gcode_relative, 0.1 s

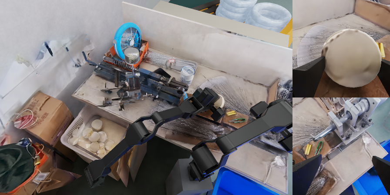R 105 -498 253, 19 -49 -85, -93 -37 1, 86. L 331 -381 95, 42 -77 -48, -88 -48 0, 77. Camera -158 18 891, 56 -3 -83, -5 -100 1

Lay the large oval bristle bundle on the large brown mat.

T1 G91 G1 X0.0 Y0.0 Z0.0 A0.0 B0.0 C0.0 S86.0
T2 G91 G1 X0.6 Y-2.0 Z-4.8 A0.0 B0.0 C0.0 S74.3
